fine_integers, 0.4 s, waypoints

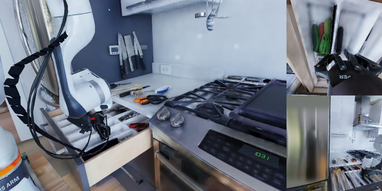R 360 107 -121, 17 -1 -99, -3 100 -2, 33. Camera 50 -499 318, 66 67 -34, 70 -71 -6
35977,10714,-12149,-508,29727,-231,3299

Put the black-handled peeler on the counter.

36793,10469,-13379,-531,29661,-504,3225
